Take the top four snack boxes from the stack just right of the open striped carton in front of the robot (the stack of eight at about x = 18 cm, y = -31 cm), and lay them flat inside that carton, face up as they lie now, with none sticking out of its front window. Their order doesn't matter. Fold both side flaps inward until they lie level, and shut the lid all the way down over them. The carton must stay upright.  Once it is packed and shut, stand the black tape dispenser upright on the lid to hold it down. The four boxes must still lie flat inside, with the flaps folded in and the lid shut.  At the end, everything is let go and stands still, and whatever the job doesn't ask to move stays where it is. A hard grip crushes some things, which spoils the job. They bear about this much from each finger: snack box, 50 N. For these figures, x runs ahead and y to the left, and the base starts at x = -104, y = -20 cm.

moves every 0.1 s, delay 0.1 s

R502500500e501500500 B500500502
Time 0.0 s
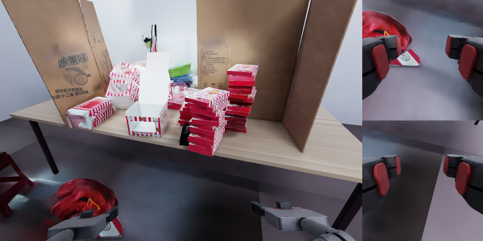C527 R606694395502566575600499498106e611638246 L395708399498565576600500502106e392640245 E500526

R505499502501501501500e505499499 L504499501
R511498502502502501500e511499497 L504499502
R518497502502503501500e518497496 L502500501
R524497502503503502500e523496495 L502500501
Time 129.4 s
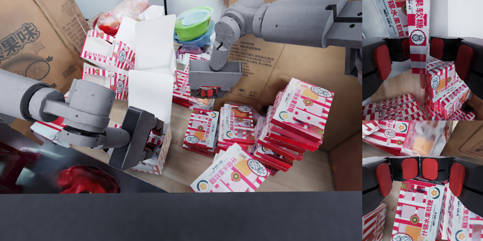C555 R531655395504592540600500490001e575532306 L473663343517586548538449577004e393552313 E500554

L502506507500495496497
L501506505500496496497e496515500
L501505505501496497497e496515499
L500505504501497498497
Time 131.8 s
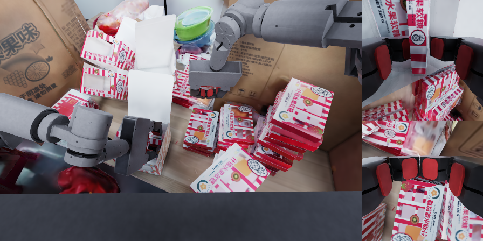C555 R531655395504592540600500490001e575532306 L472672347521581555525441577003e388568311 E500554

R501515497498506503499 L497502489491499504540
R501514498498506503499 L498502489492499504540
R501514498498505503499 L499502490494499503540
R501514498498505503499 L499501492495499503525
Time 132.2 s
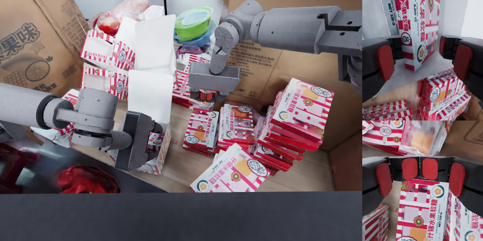C555 R531661394503593537598504482001e575536307 L470673344514588546526452584091e391564312 E500554

R501514498498505503499 L499500494496500502509
R500513498499505503499 L499501494496500502500
R500513497499503502499 L500495495497500501500
R500513497 L500488497
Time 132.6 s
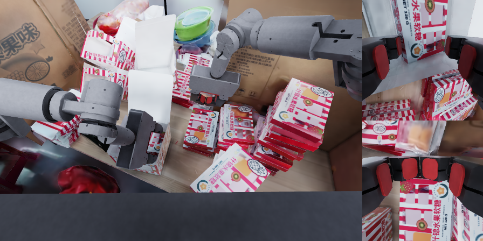C555 R531666393501594535596508475001e576539308 L470673341511591541527458587106e393562313 E500554

R500513496 L499485498
R500511498 L499486498
R496507494500497500499 L500490498
R492502490500494500499 L500493499
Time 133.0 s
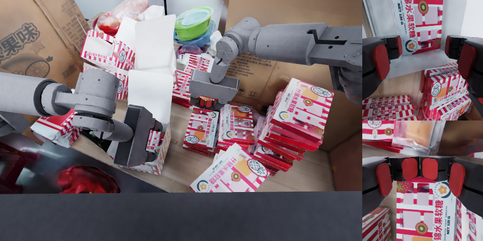C555 R531671392501594535596509475001e576541308 L470668340512591540527458587106e392560313 E500554

R491499489500493500499 L500495499
R491499490500493500499 L500495499
R492499490500492500499 L500495499
R492499489500492500499 L500495499
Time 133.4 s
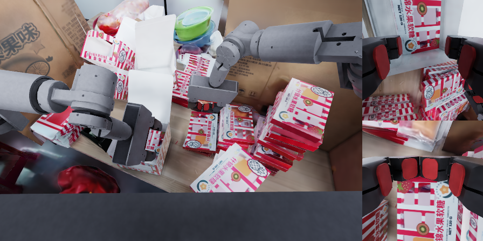C555 R527672387497594534598509485001e578539309 L470665340511591540527458587106e392558313 E500554

R491500489500493500499 L499495499
R491500490500493500499 L500495499
R491500489500492500499 L500495499e502502500
R492499489500492500499 L500495499e501502500
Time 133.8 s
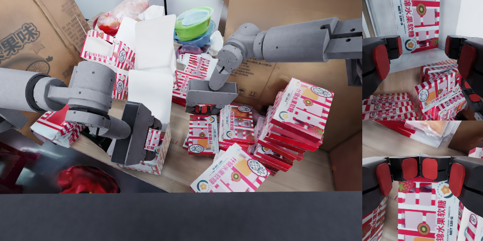C555 R523672383493594534600509496001e581536309 L470663340511591541527458587106e392557313 E500554

R491499489500492500499 L500495499
R492500490500493500499 L500495500
R493500491500494500499 L500494500
R494499492500494500499 L500492500
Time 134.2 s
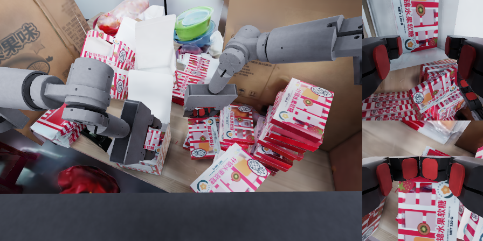C555 R520672378490594533599509507001e583535309 L470661340511591540527458587106e392557313 E500554

R497499496500497500499 L500490500
L500490501
R504497504501502499499 L500492501
R507495508501504498499 L500494500
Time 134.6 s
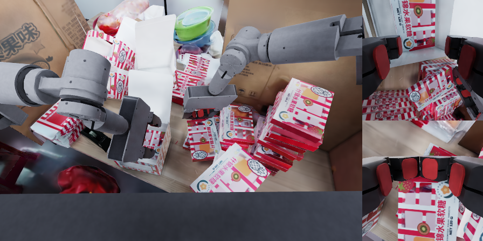C555 R519671377488594533599509510001e583534309 L470658340511591540527458587106e392555313 E500554

R508493510502504498499e497500500 L500495499
R508493509502504498499e498500500 L500495500
R509493510502504498499 L500496500
R508494509501505498499 L500498500
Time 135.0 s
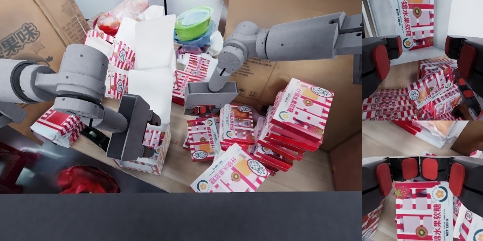C555 R522669381493593536600506504001e582534308 L470656340511591540527458587106e392554313 E500554

R508494509501505498499 L500499500
R508493509502505498499 L501498500
R509494509502505499499 L501498500
R508493509501504499499
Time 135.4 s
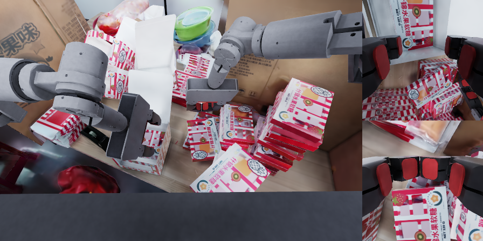C555 R526667385498592538600503497001e579534307 L470655340511591540527458587106e392553313 E500554

R508493509501504498499 L500498500
R508494508502504498499
R504496505501503499499
R502498502 L500498500
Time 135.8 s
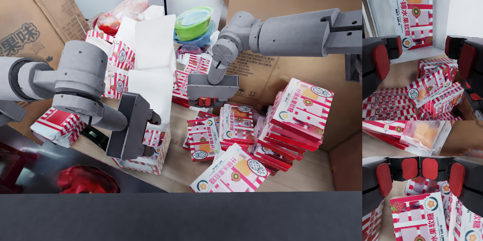C555 R529664389503592540600501491001e577533307 L470655340511591540527458587106e392553313 E500554

R501499501 L500497500
R501494504 L500492500
R501490507 L500488500
R501488508 L500486500
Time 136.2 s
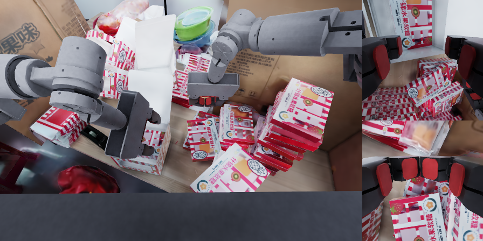C555 R530663390503592540600501491001e576533307 L470652340511591540527458587106e392552313 E500554

R501490506 L500488500
R501490506 L500488500
R500489507 L500486500
R500487508 L500485500
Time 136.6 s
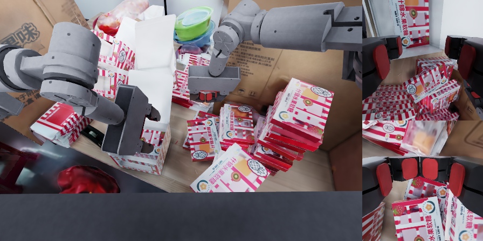C555 R530659393503592540600501490001e576533307 L470648340511591540527458587106e392549313 E500554

R500489506 L500488500
R500495503 L500494500
hold
hold
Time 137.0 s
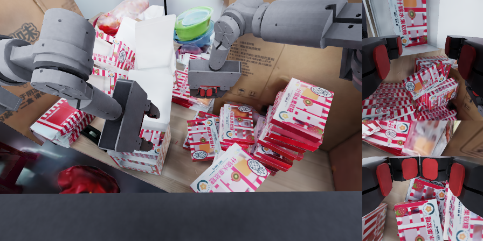C555 R530655395503592540600501490001e575533306 L470643341511591540527458587106e392546312 E500554

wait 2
L503500499500502500500e501499500
L509500497500507500500e496498499
L517499495500514499500e490497498
L524497493500520498500e484496497
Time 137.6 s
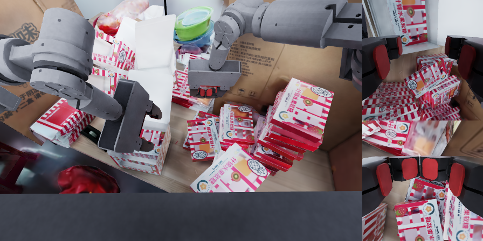C555 R530655395503592540600501490001e575533306 L473643340514591539534458584106e391546312 E500554

L528494493501523497500e481496496
L530491492502525496500e480496496
L529489492503524496500e480496495
L526488493504520496500e484496495
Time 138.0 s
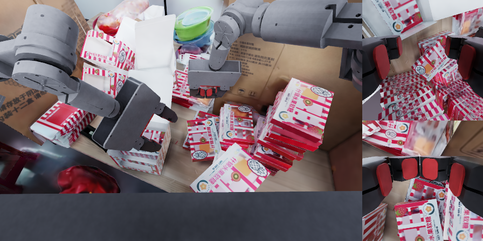C555 R530655395503592540600501490001e575533306 L484640336531589534558454567106e383544311 E500554

L520488495503515496500e487497496
L512492498502509498500e492498497
L505497499501503499500e497499499
hold
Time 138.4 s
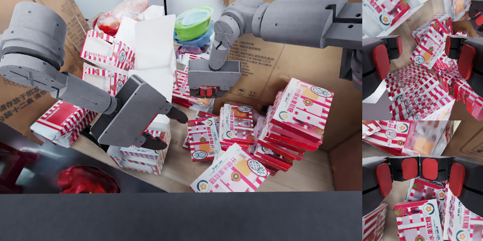C555 R530655395503592540600501490001e575533306 L491637335541586530568449553106e379543310 E500554

hold
hold
hold
L501500500500501500500e500501500
L504504498500504500500e500504501
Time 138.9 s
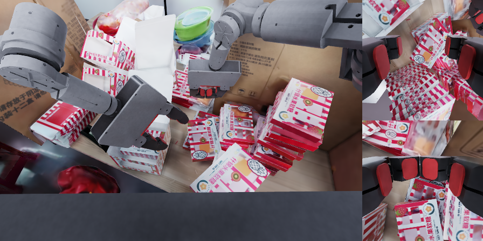C555 R530655395503592540600501490001e575533306 L491637334541586530568449553106e379544310 E500554

L509508495499507500500e500509501
L513512494499510500500e502514502
L516515493499513500500e502518502
L518517492499514499500e502521502
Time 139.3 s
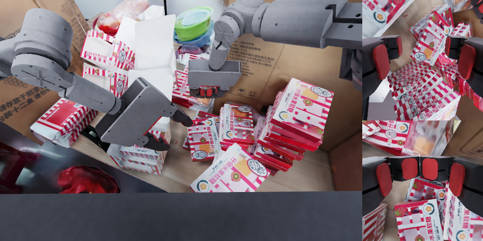C555 R530655395503592540600501490001e575533306 L495640333544586525574449544106e379548310 E500554

L519519491499515498500e502523502
L520520492500516498500e502524501
L520520494501516498500e503525500
L519520495502515497500e502525499
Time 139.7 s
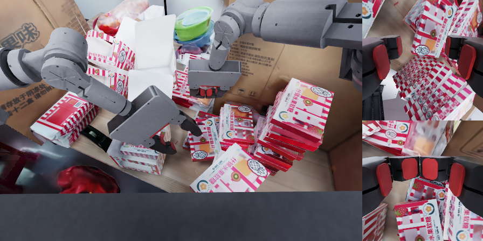C555 R530655395503592540600501490001e575533306 L503648330550585515581448527106e379557311 E500554

L517520496502514496500e501524498
L515519498502512497500e501522498
L513516498502510497500e502519498
L510514499503509497500e501516497
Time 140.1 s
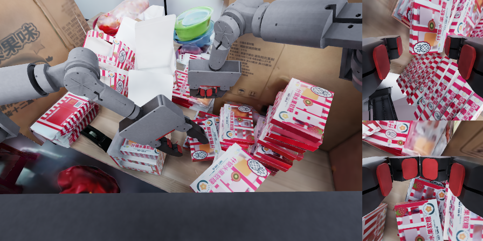C555 R530655395503592540600501490001e575533306 L509656329556582507582443509106e380566310 E500554

L507510500502507498500e500512498
L504506500501504499500e501507499
L501502500e499502499
hold
